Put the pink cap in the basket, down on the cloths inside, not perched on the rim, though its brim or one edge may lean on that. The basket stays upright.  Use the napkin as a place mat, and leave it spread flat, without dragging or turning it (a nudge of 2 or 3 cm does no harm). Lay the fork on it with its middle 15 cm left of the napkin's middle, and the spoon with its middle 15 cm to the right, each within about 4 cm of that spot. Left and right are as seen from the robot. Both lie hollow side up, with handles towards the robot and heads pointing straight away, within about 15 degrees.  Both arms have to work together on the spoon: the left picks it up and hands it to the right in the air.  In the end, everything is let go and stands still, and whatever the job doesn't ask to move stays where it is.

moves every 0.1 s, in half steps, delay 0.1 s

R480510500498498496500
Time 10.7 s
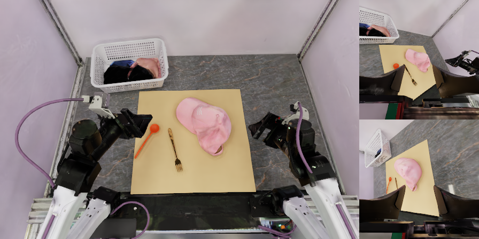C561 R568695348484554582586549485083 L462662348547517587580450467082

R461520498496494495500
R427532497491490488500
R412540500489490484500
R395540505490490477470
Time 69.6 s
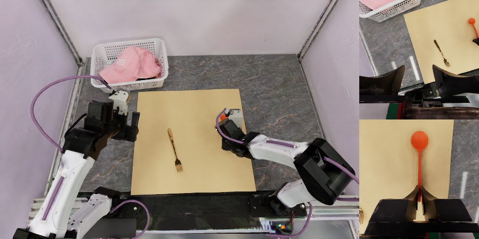C561 R546737355503580560600501494007 L445688350517571568597501475081

L500502510
L499498504
hold
hold
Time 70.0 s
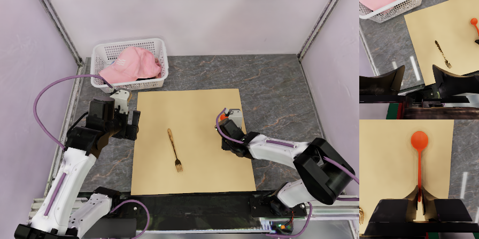C561 R546737355503580560600501494007 L445689352517571568597501475081

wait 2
R501502498498498499522
R501502498498498499522
R501502498498500499519
hold
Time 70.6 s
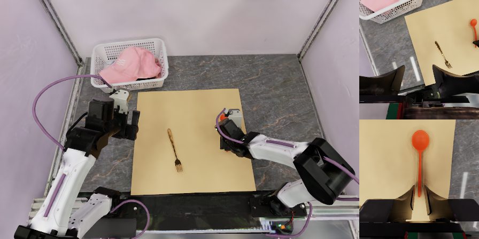C561 R545737355502580560600501496028 L445688352517571569597501475081

hold
hold
hold
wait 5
R500498503
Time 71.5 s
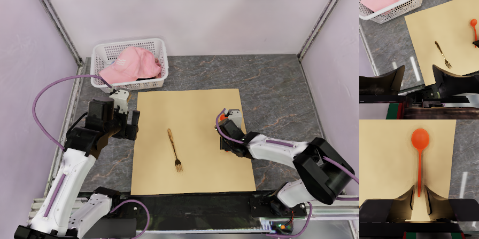C561 R546738354502581559600500496028 L445688352517571569597501475081

R500496503
R500496503
R499496504
R499496504
R496496505
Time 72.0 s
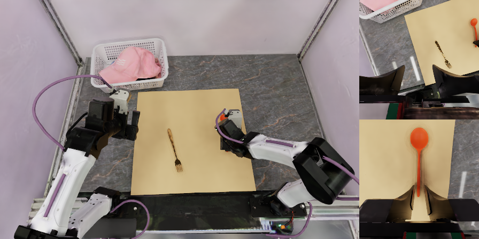C561 R546738354503581559600499495028 L445688351517571568597501475081

R496496505
R496496505
R498496503
R498496503
R498496503
R498496503
R498496503
R498496503
R496496502
R497498500
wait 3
R498480499 L513510500501510506500
R498458499 L526520499500522513500
R504422498503494500500 L543530500501540521500
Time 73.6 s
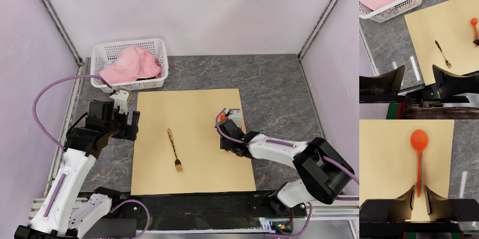C561 R546736355503581559600500495028 L445690351516572567596503474081

R510392497504490501500 L556530503504556528500
R536376490506480499527 L561526506506568535500
R560376481504472495527 L561524509508576536500
R577392471500464493540 L561520509508580539490
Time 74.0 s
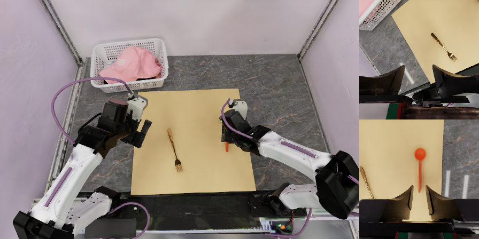C561 R549716358498575566600505497054 L454696350524577559583515446081

R580404465497458490525 L558518509508582539490
R568420464496456489522 L561516506509586537486
R555430464494456491507 L561510506509588534492
R537446468493458492500 L562502507509588534488
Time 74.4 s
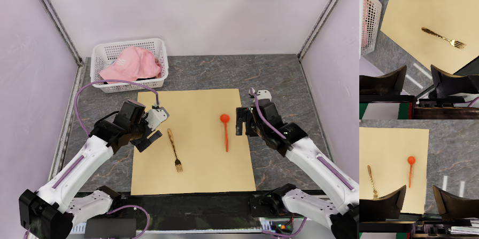C561 R563699356493572569600504506081 L462703350527584548552529419067

R526454469493462492500 L565500507507590533493
R512468474494468495500 L565500504506590532489
R504474478494472498500 L560502501504590534493
R496486482496476499500 L556506495502590534488
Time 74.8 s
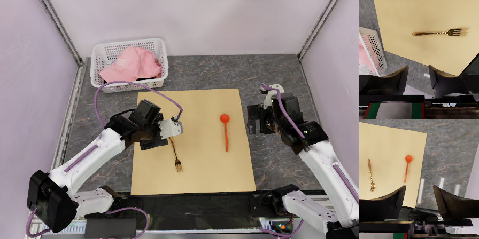C561 R568691354489573568599501515081 L470706351528589537510535407054

R493494487496480499500 L556506495500590536493
R487498490497482500500 L555510494499590537488
R486498492499486502500 L553512493499588537492
R488496496502488501500 L548516494499588537489
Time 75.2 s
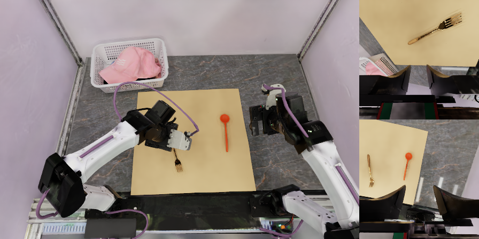C561 R569691353487574566598501518081 L479710350524594524465531412041

R488496496502490501500 L545518494501588538494
R490496497502490501500 L541520496501588541500
R491496498502492501500 L539524495501588541500
R494498501 L534530496501584541500
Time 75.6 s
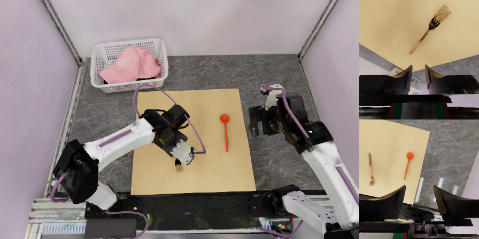C561 R568691353484574566598501522081 L486716348513598515428520434035

L528534496500582540500
L521534499499572534500
L518532499500564530500
L513526500501544518500
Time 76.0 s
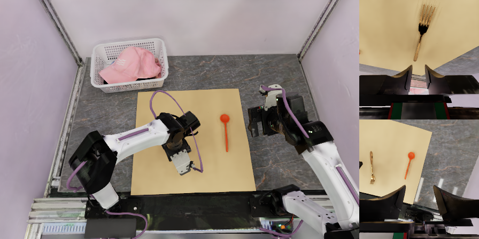C561 R567691353483574565597501524081 L489724347501599512408505462035

L508522499501530511500
L507516498500518507500
L500512493498512506500
L500508490498508506500
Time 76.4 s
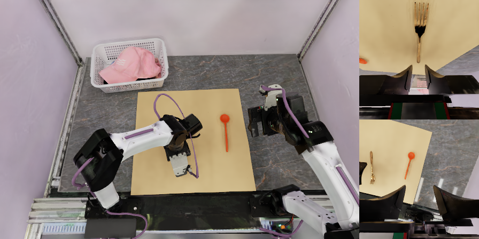C561 R567691353483574565597501524081 L490726348499599513404503472035

L500506490498506506500
L499506489496506505500
L499506489496506505500
L497506488496506505500
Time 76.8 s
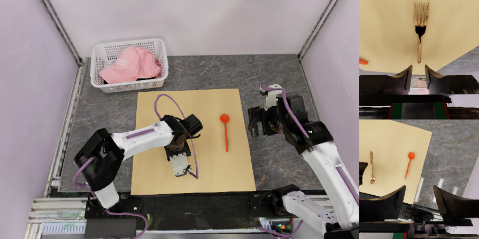C561 R567691353483574565597501524081 L490726348499599514404503474035

L496504489496504505500
L496504492
L495502496
L495500496
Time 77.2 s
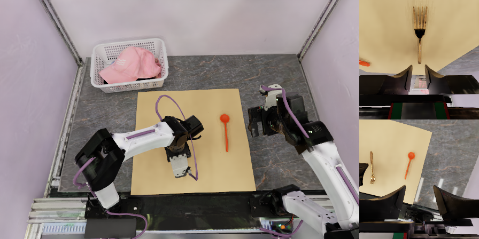C561 R567691353483574565597501524081 L491727347498599513403501475035

L497500498
hold
hold
hold
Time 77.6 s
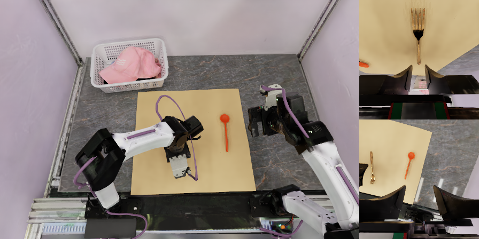C561 R567691353483574565597501524081 L490727347497599512403500476035

hold
L501506498
L502514497
L503524492
L504530491
L509534494
L510534500504500495500
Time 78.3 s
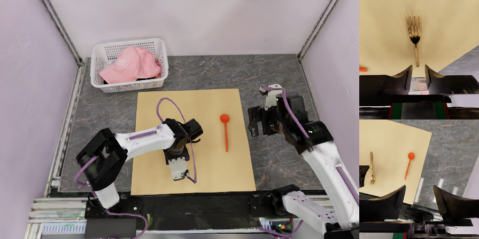C561 R567691353483574566597501524081 L489731344495599510403497477035

L512542504504498495500
L512548507505498494500
L514542508505498494500
L514532508505498494500
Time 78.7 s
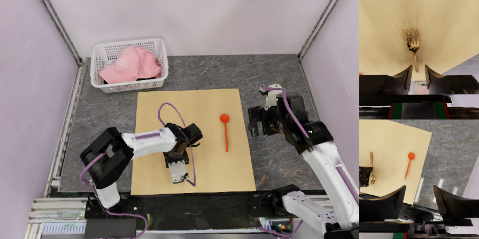C561 R567691353483574566597501524081 L489738344494599510403497477035

L517516511506498492500
L514506511506498492500
L511504509505498494500
L508502506504498495500
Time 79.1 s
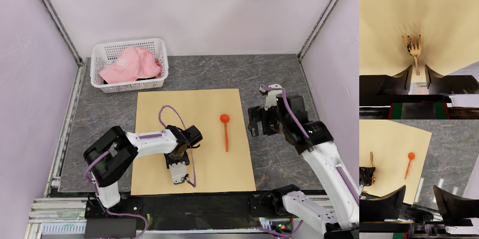C561 R567691353483574566597501524081 L489740344495599511403498477035

L508502503
L508502503
L508502503
L506502502
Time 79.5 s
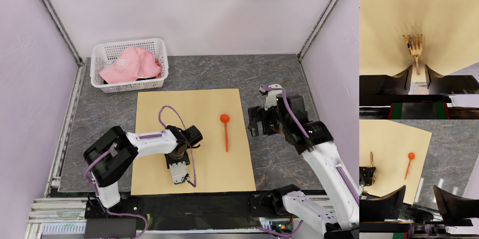C561 R567691353483574566597501524081 L490740345496599512403499477035

L504502501
hold
hold
hold
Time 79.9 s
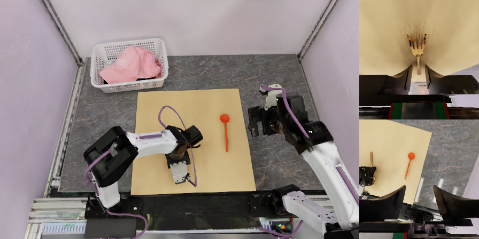C561 R567691353483574566597501524081 L490740345497599513403501476035

hold
L498500499499500502465
L498500499499500502465
L498500499497500500478
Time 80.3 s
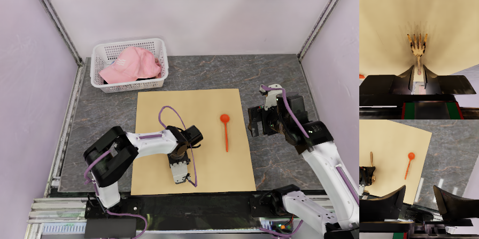C561 R567691353483574566597501524082 L490740345497599513403500476006

L501502498498500499495
L501500498498500499495
L501500498498500499495
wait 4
L503484500
L503468500
L503452500
L503438500
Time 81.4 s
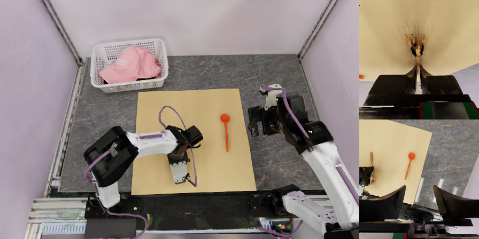C561 R567691353483574566597501524082 L490739344496599512403499476006

L502434504
L504432508505500496495
L503444510507500498495
L503456510507500498495
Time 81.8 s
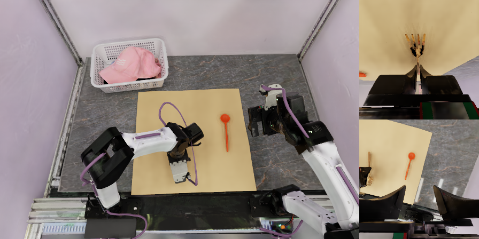C561 R567691353483574566597501524082 L490734344497599510403499476006

L501464511507500498495
L501466511508500496495
L505466514508500496495
L505466514508500496495
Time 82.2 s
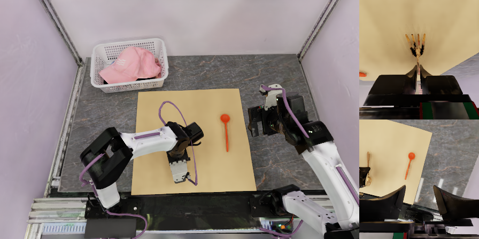C561 R567691353483574566597501524082 L490734343496600509403498476006

L505468514508500496495
L503478512507500498495
L498490506
L495500504
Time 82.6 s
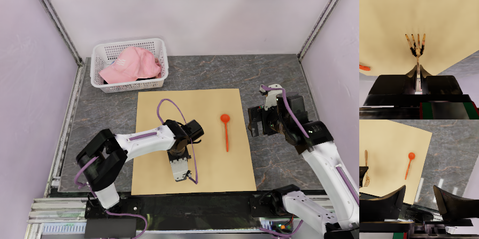C561 R567691353483574566597501524082 L491730344499599511403502476006

L496502502
L498504503
L499504502
L500504500
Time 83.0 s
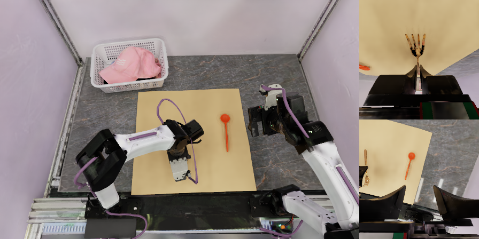C561 R567691353483574566597501524082 L491730345498599512403501476006

L500504500
L500504500
L500504500
L500504500
L501504498
L500504500
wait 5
L494504505499486502495
L486504512499472502495
L480502520500446500495
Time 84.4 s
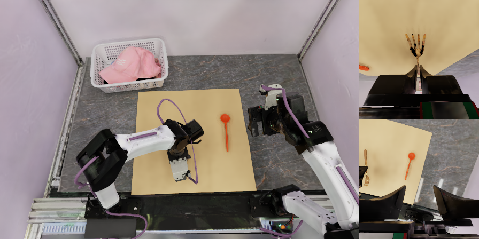C561 R567691353483574566597501524082 L490731345497599511403500474006

L475494529503426500495
L470490530503412500495
L468490526502404501495
L463490519499400502495
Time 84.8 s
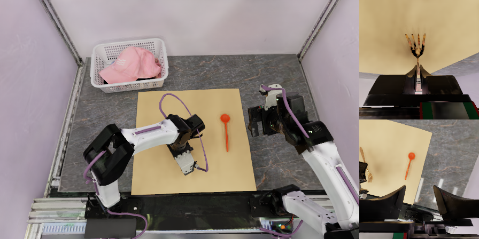C561 R567691353483574566597501524082 L488731351494599511418501443006

L462490516499398502495
L463490512499396502495
L464490510499396502495
L467490507498396503495
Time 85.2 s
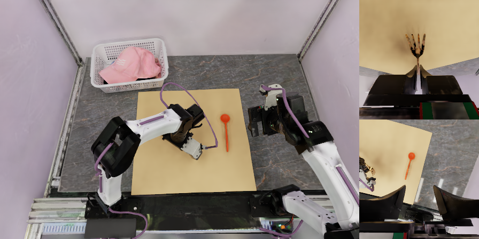C561 R567691353483574566597501524082 L483730356489599508453502412006

L470490507498396503495
L472490504496396502495
L474492501497396500495
L477492497496396499495
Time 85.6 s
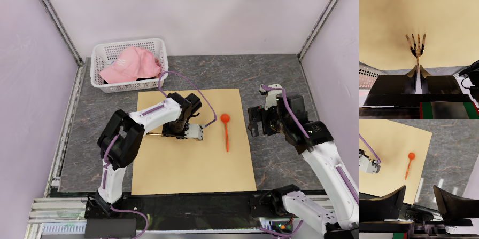C561 R567691353483574566597501524082 L478729361485599503499503400006

L478492496496396499495
L481492498494396498495
L483494499494396498495
L484494501495396496495
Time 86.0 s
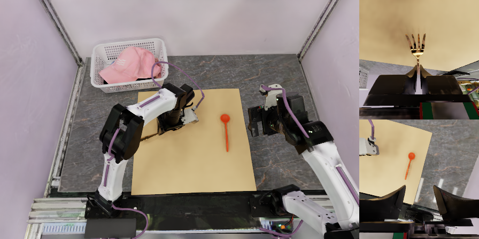C561 R567691353483574566597501524082 L473729364486599497545503411006

L487496500495398496495
L490496500495398496495
L493498502495398496495
L495502504497398498495
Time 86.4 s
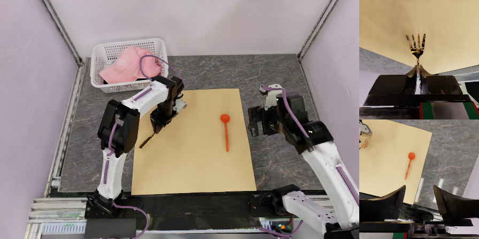C561 R567691353483574566597501524082 L468730366489599491581503441006

L496508505497398498495
L500512503497406498495
L506518502497416498495
L510528500498440496495
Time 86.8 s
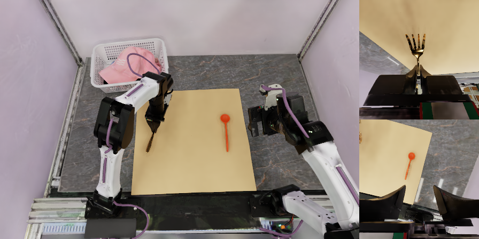C561 R567691353483574566597501524082 L465731367494599488598504481006

L512536494496458495495
L510540490495476496495
L510536493495484496495
L508530496498490496495
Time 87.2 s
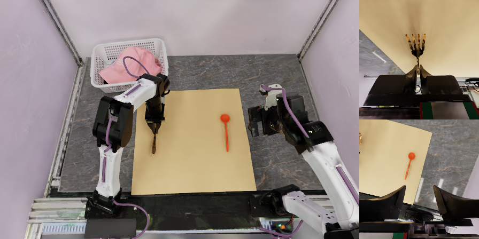C561 R567691353483574566597501524082 L465735366495599487600504496006

L506524495498492496495
L505516494498494496495
L505510494496494495495
L505508494495494496495
